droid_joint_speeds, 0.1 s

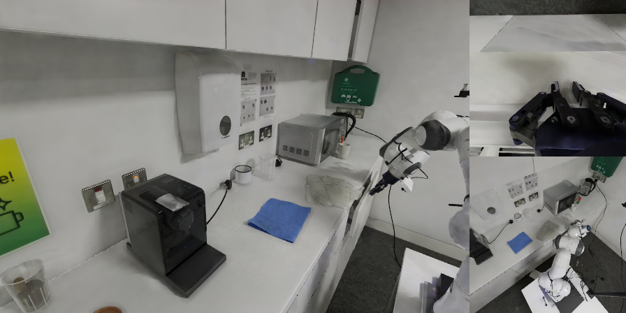R joints -57 43 -9 -96 55 138 -106, 371 -612 -82, 49 2 -87, -3 100 0, 31. Camera 226 789 590, 61 -71 -36, -76 -65 0

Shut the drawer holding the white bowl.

[0.00, 0.04, 0.03, 0.06, 0.02, -0.02, 0.03, 0.65]
